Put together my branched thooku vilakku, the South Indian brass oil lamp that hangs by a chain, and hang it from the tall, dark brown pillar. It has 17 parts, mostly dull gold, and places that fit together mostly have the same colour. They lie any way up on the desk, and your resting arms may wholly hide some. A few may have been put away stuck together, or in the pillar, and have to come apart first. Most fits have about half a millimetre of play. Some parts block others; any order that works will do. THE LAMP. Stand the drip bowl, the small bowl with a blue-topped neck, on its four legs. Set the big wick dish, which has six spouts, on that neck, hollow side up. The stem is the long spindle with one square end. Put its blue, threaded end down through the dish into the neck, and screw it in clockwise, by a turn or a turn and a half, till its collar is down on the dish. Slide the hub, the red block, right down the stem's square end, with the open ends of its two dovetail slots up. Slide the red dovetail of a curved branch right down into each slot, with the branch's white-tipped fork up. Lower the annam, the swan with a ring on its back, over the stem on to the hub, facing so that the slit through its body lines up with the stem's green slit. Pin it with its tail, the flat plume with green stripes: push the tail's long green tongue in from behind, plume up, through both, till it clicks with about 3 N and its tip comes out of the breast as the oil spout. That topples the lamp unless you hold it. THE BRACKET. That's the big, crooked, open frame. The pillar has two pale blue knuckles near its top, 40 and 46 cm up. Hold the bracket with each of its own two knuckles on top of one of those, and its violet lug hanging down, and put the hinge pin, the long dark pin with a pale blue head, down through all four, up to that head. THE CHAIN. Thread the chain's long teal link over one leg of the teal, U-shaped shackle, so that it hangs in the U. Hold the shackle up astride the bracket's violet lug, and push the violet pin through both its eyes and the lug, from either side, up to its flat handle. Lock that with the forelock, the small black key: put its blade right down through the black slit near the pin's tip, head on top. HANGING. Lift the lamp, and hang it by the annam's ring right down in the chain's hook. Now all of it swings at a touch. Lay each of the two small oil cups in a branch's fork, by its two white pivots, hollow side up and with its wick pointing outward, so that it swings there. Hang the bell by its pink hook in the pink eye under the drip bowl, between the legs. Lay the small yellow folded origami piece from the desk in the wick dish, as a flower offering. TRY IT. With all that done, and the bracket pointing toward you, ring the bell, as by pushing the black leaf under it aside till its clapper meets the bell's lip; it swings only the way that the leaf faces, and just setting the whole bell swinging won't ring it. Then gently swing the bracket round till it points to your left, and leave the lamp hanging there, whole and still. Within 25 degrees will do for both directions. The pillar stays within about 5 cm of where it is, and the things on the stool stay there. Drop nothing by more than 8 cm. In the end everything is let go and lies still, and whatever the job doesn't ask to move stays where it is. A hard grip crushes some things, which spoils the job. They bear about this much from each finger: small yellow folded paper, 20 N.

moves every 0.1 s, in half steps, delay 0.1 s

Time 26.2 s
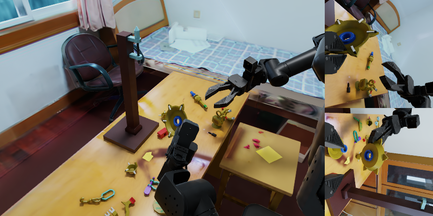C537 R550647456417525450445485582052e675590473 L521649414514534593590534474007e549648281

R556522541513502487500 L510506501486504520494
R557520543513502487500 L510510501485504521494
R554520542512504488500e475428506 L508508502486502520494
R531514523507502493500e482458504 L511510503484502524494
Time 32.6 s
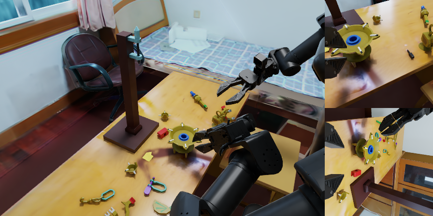C537 R563652465420538455445482582052e674574474 L531661407464575556537566435019e520630304

R490490499e533534485
R495504489
R497516480496496498500
R503520482497496495500
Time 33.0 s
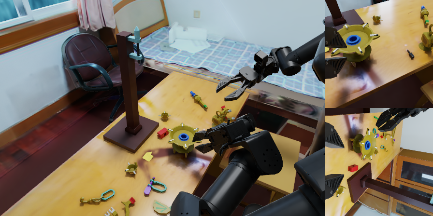C537 R562650466418537456446480582052e678577473 L531661407464575556537566435019e520630304

R503514489
R499504494
hold
hold
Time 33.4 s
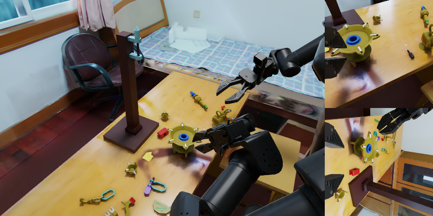C537 R562651465419537455446481582052e678578472 L531661407464575556537566435019e520630304

hold
hold
hold
R497508514511492495500 L488496484509498488500
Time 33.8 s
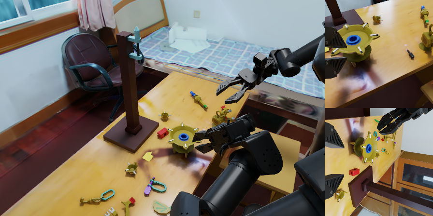C537 R562651465419538455445481582052e678579473 L531661407464575556537566435019e520629300

R492516529523482491500 L473492467518494475500
R482510544528480492500 L465484458520492471500
R479508543530480491500 L466480460520492471500
R481508542530480491506 L462478460522490470500
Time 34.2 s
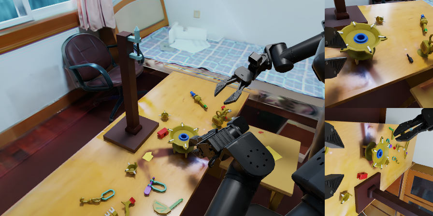C537 R562656470431553451431473568052e676583474 L526660400477574564553564445019e524628282

R479504543528480492506 L461480458520490471500
R479508543527480491506 L455482457520490471500
R478506541528480492500 L455484457520490471500
R478504541528480492500 L451488455518488472500e552476428
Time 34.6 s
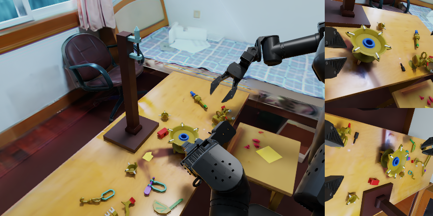C537 R559661478446570454418467546059e670591475 L520656391491566575571556458019e535623261

R478506541528482492500 L454490455517490473500e552484443
R476506541526482493500 L456494454517490471500
R479508539525480492500 L453494454517488471500
R479506539526480493506 L456494454517488471500
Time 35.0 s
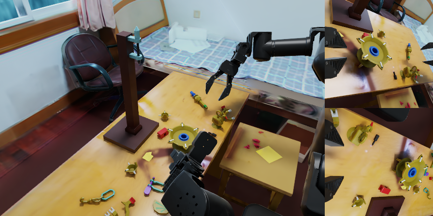C537 R557664485458582460410467529059e662597477 L513654384499558581583546468019e543621253

R479506539528480492506 L459494455517490471500
R479508539527478491506 L457492456519490470500
R480508536525478492500 L457492456519490470500
R480510536525480492500 L458492458519490470500
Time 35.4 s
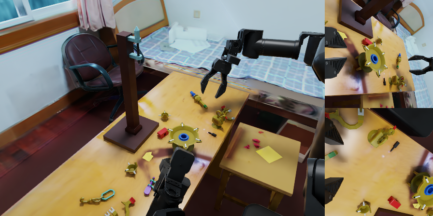C537 R554667494471592474404472505066e650602477 L505652374507544589594528479019e552626251

R482512536527480491500 L460492457519490470500
R481512535527478491500 L473496474511494484500
R484512535527478491500 L488500491
R482512536527480491506
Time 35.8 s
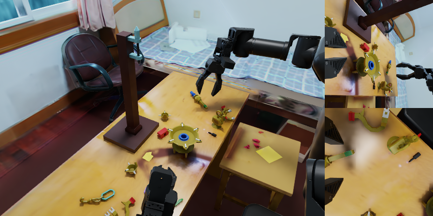C537 R552670500481597488403479486066e641604477 L501651370508538592597519484019e555629251

R484512535526480489506
R488506519515488493500
R490504518513490494500
R494510525516486492500
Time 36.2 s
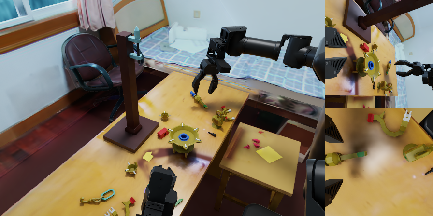C537 R550673506488599501404488473072e633603477 L501651370508537592597519484019e556629251

R490508518515486493500
R493504511508494498500
R495502510508494498500
R497506514510492496500
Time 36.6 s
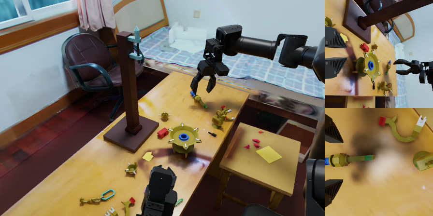C537 R549674510491599508406495466072e628602476 L501651370508537592597519484019e556629251

R493506511510492496500
R496504512510492496500
R495504510510492496500e488488500
R496504509508494498500
